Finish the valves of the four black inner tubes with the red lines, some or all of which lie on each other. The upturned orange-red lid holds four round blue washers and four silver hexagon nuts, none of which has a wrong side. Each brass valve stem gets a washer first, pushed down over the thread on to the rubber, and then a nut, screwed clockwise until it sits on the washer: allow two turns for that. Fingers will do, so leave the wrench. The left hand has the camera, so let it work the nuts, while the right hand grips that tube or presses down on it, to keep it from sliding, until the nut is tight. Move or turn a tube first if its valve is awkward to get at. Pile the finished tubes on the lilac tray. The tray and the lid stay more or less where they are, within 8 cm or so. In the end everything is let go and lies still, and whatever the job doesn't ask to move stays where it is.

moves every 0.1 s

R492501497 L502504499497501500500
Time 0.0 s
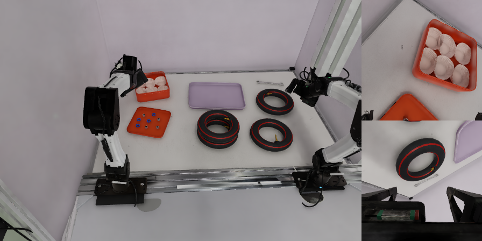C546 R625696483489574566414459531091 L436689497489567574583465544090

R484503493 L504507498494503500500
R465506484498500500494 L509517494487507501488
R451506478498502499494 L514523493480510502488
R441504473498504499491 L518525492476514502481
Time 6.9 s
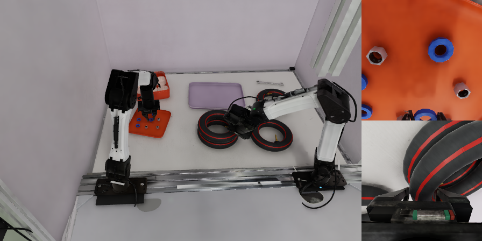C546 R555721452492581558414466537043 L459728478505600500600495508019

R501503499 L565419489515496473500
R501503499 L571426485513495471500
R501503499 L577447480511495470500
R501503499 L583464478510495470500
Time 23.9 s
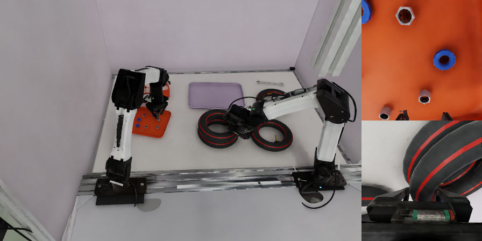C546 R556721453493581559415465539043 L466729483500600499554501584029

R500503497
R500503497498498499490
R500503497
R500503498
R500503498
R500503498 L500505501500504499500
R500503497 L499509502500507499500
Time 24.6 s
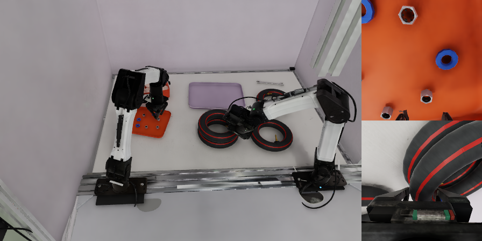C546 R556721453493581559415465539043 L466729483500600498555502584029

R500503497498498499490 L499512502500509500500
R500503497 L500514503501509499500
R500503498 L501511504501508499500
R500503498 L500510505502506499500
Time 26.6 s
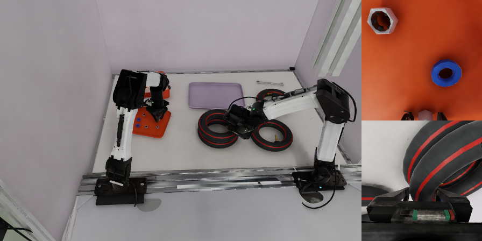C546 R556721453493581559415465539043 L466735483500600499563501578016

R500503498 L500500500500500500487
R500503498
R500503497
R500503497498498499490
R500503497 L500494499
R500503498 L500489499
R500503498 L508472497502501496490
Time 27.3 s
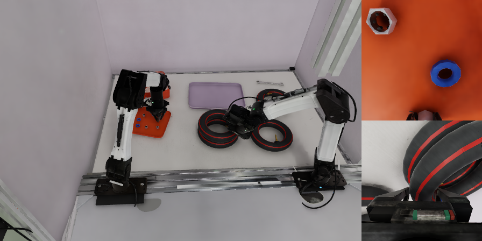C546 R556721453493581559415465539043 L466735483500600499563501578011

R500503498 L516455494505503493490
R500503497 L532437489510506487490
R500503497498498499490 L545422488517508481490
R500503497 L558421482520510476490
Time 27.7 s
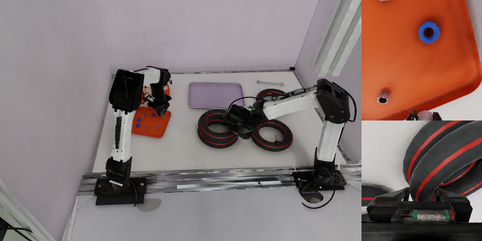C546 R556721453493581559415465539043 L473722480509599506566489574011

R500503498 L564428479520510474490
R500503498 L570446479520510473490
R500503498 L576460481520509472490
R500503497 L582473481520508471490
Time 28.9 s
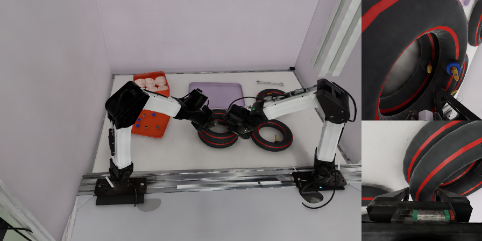C546 R556721453493581559415465539043 L534713454568567531558426534011

R500503498 L534487522508496487490
R500503498 L526480520507497489490
R500503498 L524473519508497489490
R500503497 L522468516508498489490
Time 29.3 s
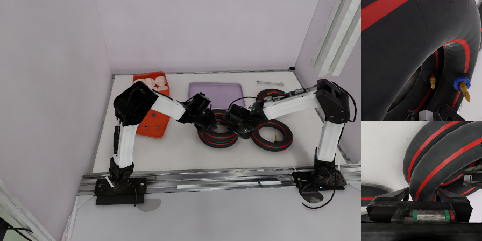C546 R556721453493581559415465539043 L537717457568566534556425534011

R500503497498498499490 L520467514507498489490
R500503497 L518469511506499490490
R500503498 L518471511505499490490
R500503498 L517471510505499490490
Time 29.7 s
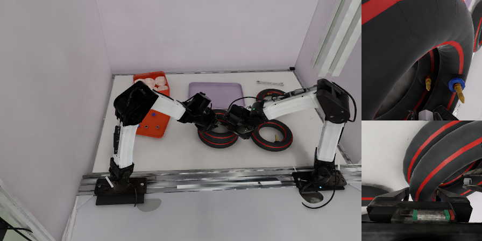C546 R556721453493581559415465539043 L537716458568564535555424534011

R500503498 L517471510505499491490
R500503497 L515473509505499492490
R500503497498498499490 L510482505504500494490
R500503497 L504492502502500497490
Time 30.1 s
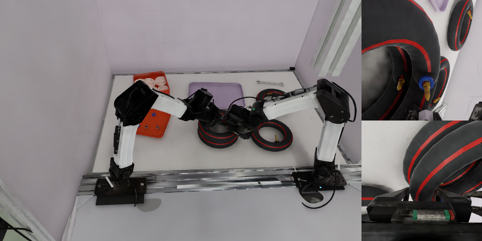C546 R556721453493581559415465539043 L542710460573558538549418531011

R500503498
R500503498 L498502499
R500503497 L498503499
R500503497 L498503499
R500503497 L498503499
R500503498 L498503499
R500503498 L498503499
R500503498 L498503499
R500503497498498499490 L498503499
R500503497498498499490 L498503499
R500503497 L498503499
R500503498 L498503499
R500503498 L498503499
R500503497 L498503499
R500503497498498499490 L498503499
R500503497 L498503499
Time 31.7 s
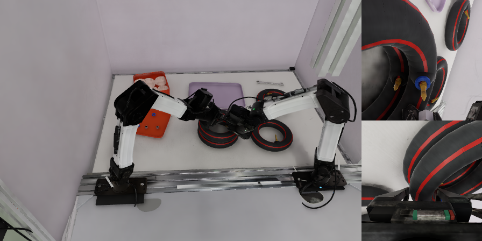C546 R555721453493581559415465539043 L542709460573556538548417530011

R500503498 L501504500499501501490
R500503498 L504504502499502501490
R500503498 L507504503499503501490
R500503497 L509505505500504501490
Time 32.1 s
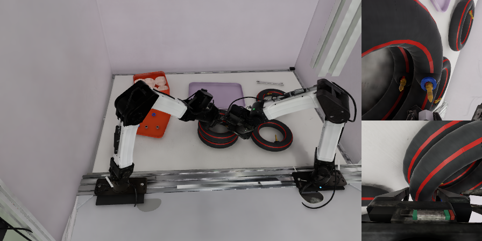C546 R555721453493581559415465539043 L542711460572558537550419531011

R500503497498498499490 L511503505500504500490
R500503497 L514496506502504499490
R500503498 L513491505502503498490
R500503498 L512489505503503497490
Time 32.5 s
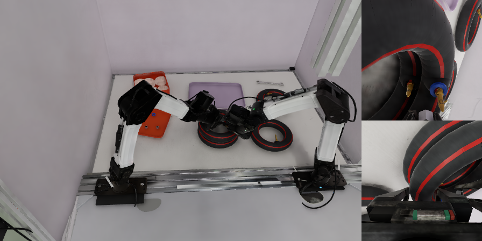C546 R555721453493581559415465539043 L543714460572560536551420532011

R500503498 L510489504502503497490
R500503497 L509490505502503498490
R500503497498498499490 L509490504502503498490
R500503497 L509490504502503498490
R500503498 L508492503502503498490
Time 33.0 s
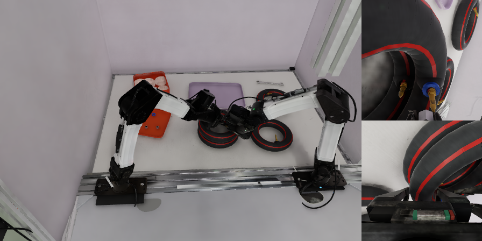C546 R556721453493581559415465539043 L544712461573559535551419530011

R500503498 L505495501
R500503498 L502499501
R500503497
R500503497
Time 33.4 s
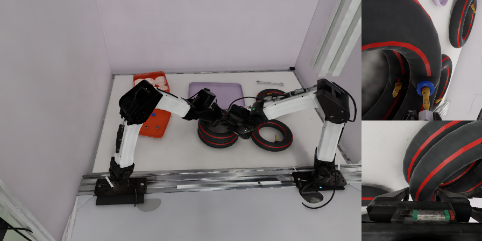C546 R556721453493581559415465539043 L545712461574558534551419529011

R500503497498498499490
R500503498
R500503498 L499500502
R500503497 L498499503
R500503497498498499490 L498499503
R500503497 L498499502
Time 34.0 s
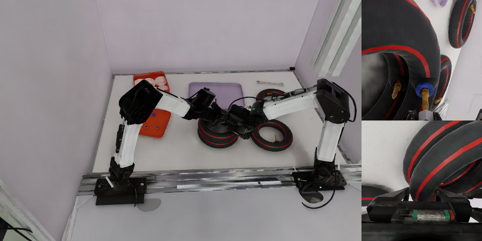C546 R555721453493581559415465539043 L545711462574558534550419529011

R500503498
R500503498
R500503498
R500503497
R500503497
R500503497
R500503498 L500501501
R500503498
R500503498 L502502502
R500503497 L504503503
R500503497 L504503503
R500503497 L503502502
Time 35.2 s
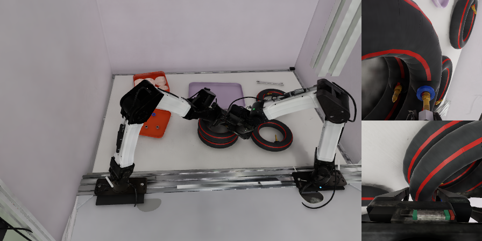C546 R555721453493581559415465539043 L546712462574558534551419529011

R500503498
R500503498
R500503497
R500503497
R500503497
R500503498
R500503498 L503501502
R500503497 L506503503
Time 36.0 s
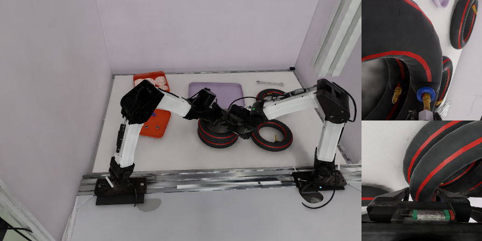C546 R555721453493581559415465539043 L546712462574558534551419529011

R500503497 L508504504
R500503497 L508505503
R500503498 L507505503
R500503498 L506505503
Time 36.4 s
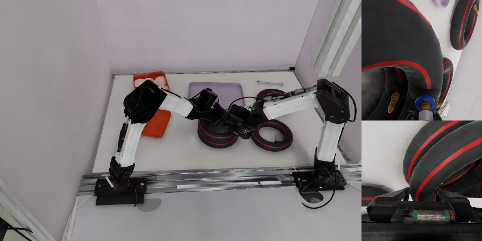C546 R555721453493581559415465539043 L548714464574558534551419529011

R500503498 L504504503519512508490
R500503497 L502503503537526517490
R500503497 L500501502552537524490
R500503497 L500501502561544529490
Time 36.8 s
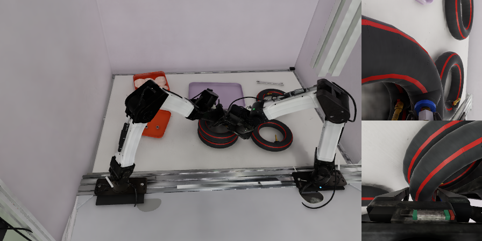C546 R555721453493581559415465539043 L549715464574558534564423492011

R500503498 L500501502565547531490
R500503498 L500501502567549532490
R500503498 L501500502568550532490
R500503497 L501501501568551532490
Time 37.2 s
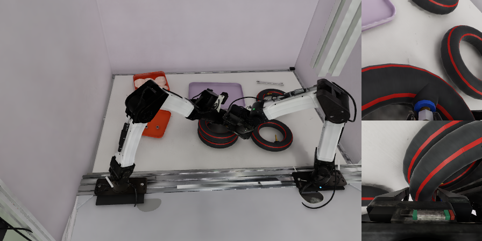C546 R555721453493581559415465539043 L549715464573558535563460434011

R500503497 L501501501569551533490
R500503497 L501500501569552533490
R500503498 L500500500551538524490
R500503498 L500499499532525515490
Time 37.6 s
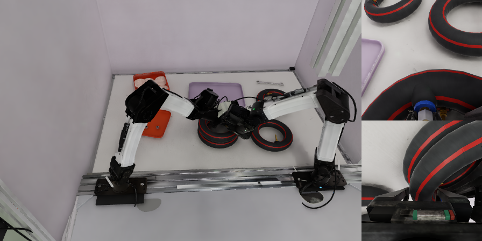C546 R555721453493581559415465539043 L549715465573558535526524407011

R500503498 L500499499499500499521
R500503497 L500498498472480486521
R500503497498498499490 L500498498452465476519
R500503497 L500498498441456470500
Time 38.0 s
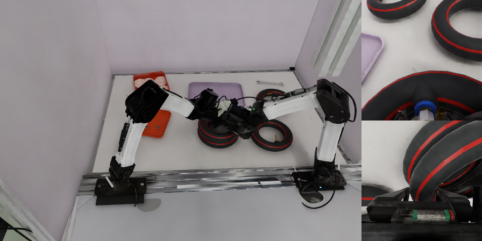C546 R555721453493581559415465539043 L549715465573558536537510408031

R500503498 L500498498435452467500
R500503498 L499498498432450466500
R500503497 L499498498431449465500
R500503497498498499490 L499498497430448465500
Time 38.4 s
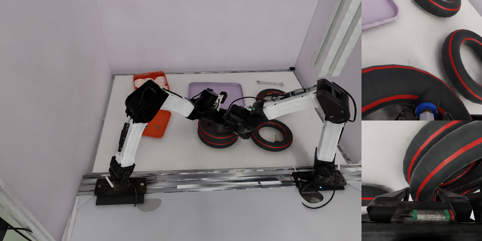C546 R555721453493581559415465539043 L549715465573558536567450445031

R500503497 L499498497429447465500
R500503498 L499498496428447464500
R500503498 L499499497445460473494
R500503497 L499499497462472481494
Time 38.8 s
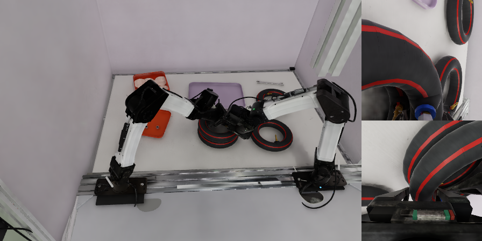C546 R555721453493581559415465539043 L549715465573558536558420511028

R500503497 L500500497496498498477
R500503497 L501500497524519511481
R500503498 L500500498545534522489
R500503498 L501500498556543527500
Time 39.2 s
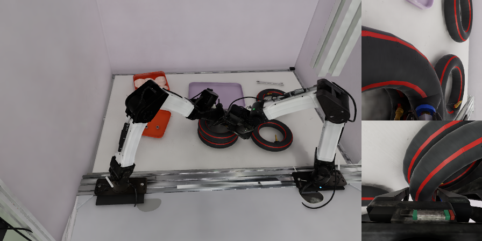C546 R555721453493581559415465539043 L549715465573558536562422499012

R500503497 L501501497562548530500
R500503497 L501501498565550532500
R500503497 L502502497566551533490
R500503498 L502503497567551534490
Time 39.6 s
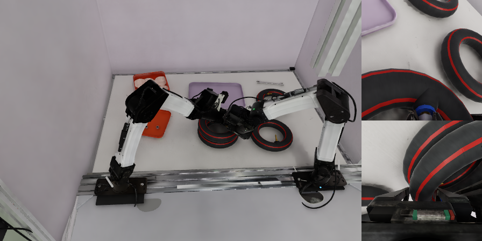C546 R555721453493581559415465539043 L549714465574557536563460434012

R500503497 L502503498567552534490
R500503497 L501503498568551534490
R500503497 L499502499550538525490
R500503498 L497501498532524516490
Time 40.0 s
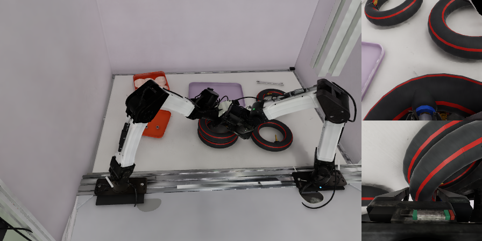C546 R555721453493581559415465539043 L550714465574557535522528407012

R500503498 L497501498494495497521
R500503497 L497501498463472482521
R500503497 L497501498439454471519
R500503497 L497501498425445464500
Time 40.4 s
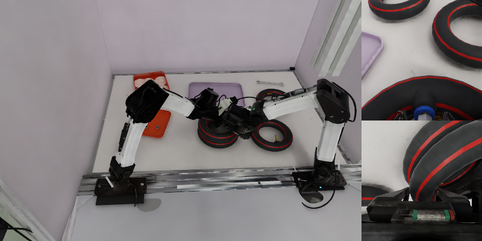C546 R555721453493581559415465539043 L550714465574557535536510407031

R500503497 L496501498419439461500
R500503497 L496501497413435458500
R500503497 L496501497407431456500
R500503498 L495501497402427453500
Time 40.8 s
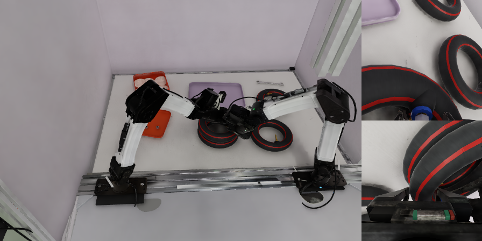C546 R555721453493581559415465539043 L550714465574557535566449445031

R500503498 L496502497419440461494
R500503497 L496503497436453470494
R500503497 L497503497472479487477
R500503497 L497504497507505504481
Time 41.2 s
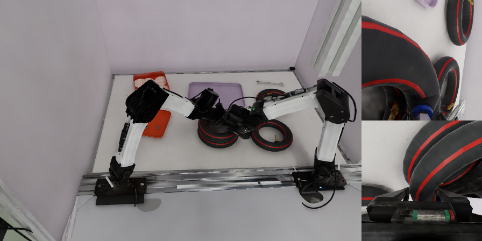C546 R555721453493581559415465539043 L549715465573558535559420509016

R500503498 L498502497536527518488
R500503497 L500500498552539524495
R500503497 L500500498560545528495
R500503497 L501501498564549530495
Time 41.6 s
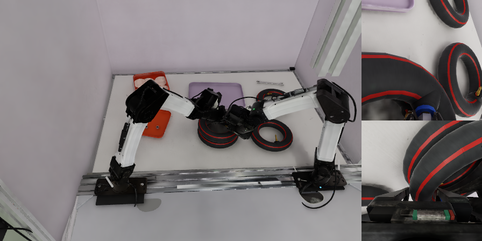C546 R555721453493581559415465539043 L549715465573558535568436465013

R500503498 L501501498566550532490
R500503497 L501502498567551533490
R500503497 L501502498568552533490
R500503497 L501502499568552533490
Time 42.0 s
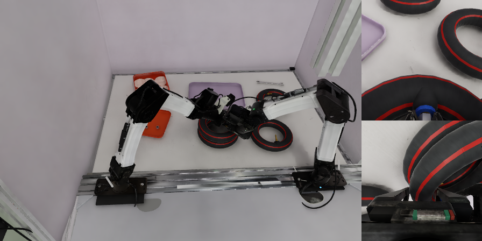C546 R555721453493581559415465538043 L549715465574558535542501409013

R501503497 L499501498550538524490
R500503497 L498500497532524516490
R500503497 L498500497494496497520
R500502497 L498500498463472482520
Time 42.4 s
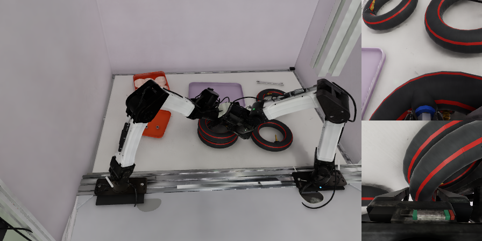C546 R555721453493581559415465538043 L549715465574558535521529407022

R501502498 L498500498439454470518
R501502498 L498500498426445464500
R500502498 L497500498419440461500
R500502497 L497501497414435458500
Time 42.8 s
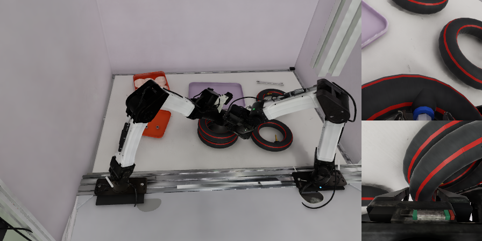C546 R555721453493581559415465538043 L550714465574558535559470425031

R500502497 L497501497408431455500
R500502498 L497501497403427453500
R500502498 L497501497420440461500
R500502498 L496502497437453470500
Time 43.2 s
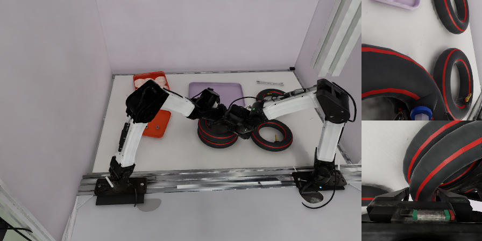C546 R555721453493581559415465538043 L550714465574558535564424488031

R500502498 L496502497454466478500
R500502498 L496502497471478486500
R500502498 L496502497484488493500
R500502497 L496502496491493496500
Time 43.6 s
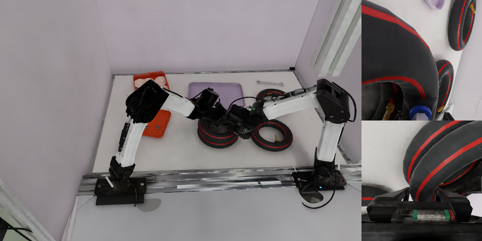C546 R555721453493581559415465538043 L550714466574558535552418524031

R500502497 L496502497495496498500
R500502497 L496502496496497499500
R500502498 L496502497498498499500
R500502498 L496502497
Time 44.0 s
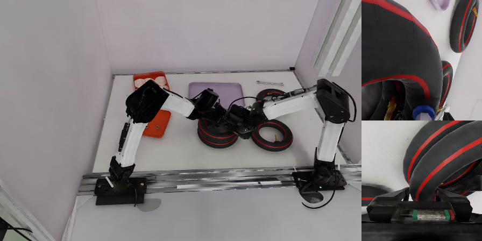C546 R555721453493581559415465538043 L549715465574558535550419529031

R500502498 L497500498
R500502498 L500495499
R500502498 L501492501
R500502498 L501492501
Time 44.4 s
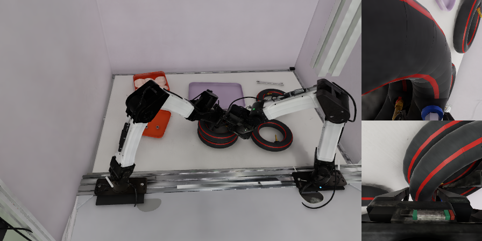C546 R555721453493581559415465538043 L548716465573559535550419530031

R500502497 L501493501
R500502497 L501495500
R500502497 L500498500
R500502498
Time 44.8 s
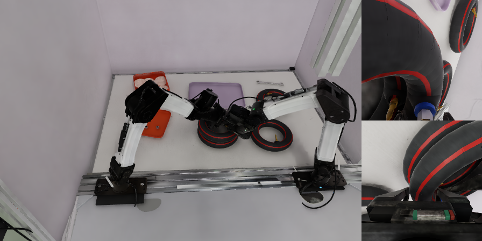C546 R555721453493581559415465538043 L549715465574557535549418529031

R500502498
R500502498
R500502498 L501501499500500501493
R500502498 L503502498500501501493
R500502498 L503502498518514510477
R500502497 L503501498536528518482
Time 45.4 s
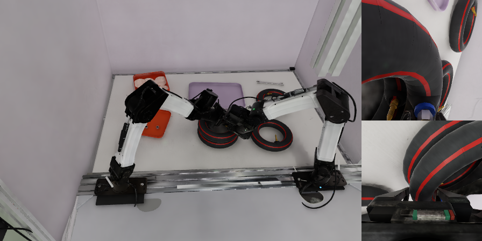C546 R555721453493581559415465538043 L549715465574557536551418527018

R500502497 L503502499552539526489
R500502497 L503501499560546530495
R500502498 L503502499564549532495
R500502498 L503502499566551533495
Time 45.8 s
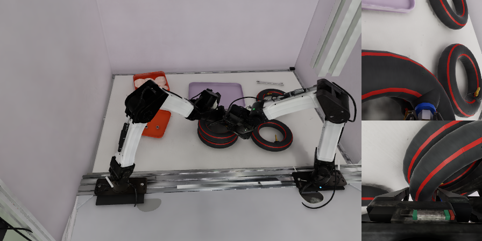C546 R555721453493581559415465538043 L549715465574557536568434466013

R500502498 L503502499567551534490
R500502498 L503502499567552534490
R500502498 L503502499568552535490
R500502498 L503502499568552535490
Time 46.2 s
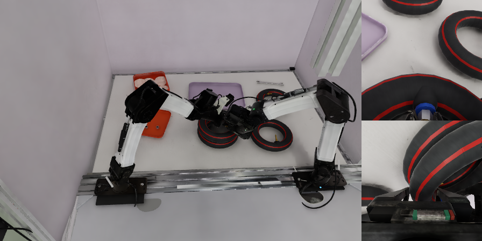C546 R555721453493581559414465538043 L549715465574557536549492413013

R500502497 L501502499550539526490
R500502498 L500501499533527518490
R500502498 L500501499496499500520
R500502498 L500501499464476484520
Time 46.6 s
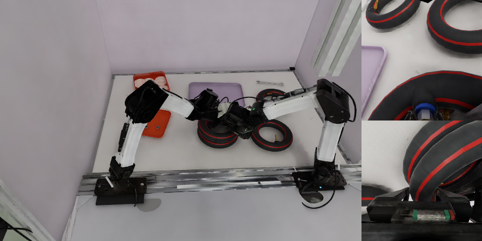C546 R555721453493581559414465538043 L549715465574557537524529407022

R500502497 L500501499440457472518
R500502497 L500500499426447465500
R500502498 L500500499419441461500
R500502498 L500501499413437458500
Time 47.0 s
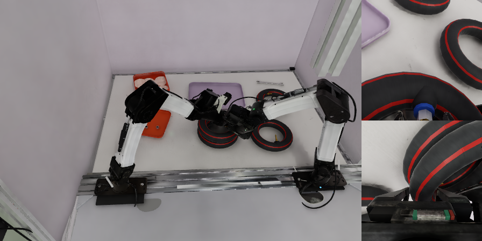C546 R555721453493581559414465538043 L549714465574557537557477421031

R500502498 L499501499408433456500
R500502498 L499501499403430453500
R500502498 L499502499420443462493
R500502498 L500502499438456471493
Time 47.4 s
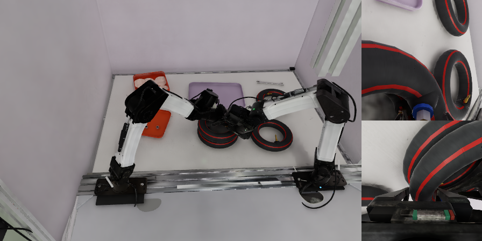C546 R555721453493581559414465538043 L549714465574557537564423491028

R500502497 L500503498473482488477
R500502497 L501503498508508506482
R500502497 L501503498536528519489
R500502498 L502501498552541526495
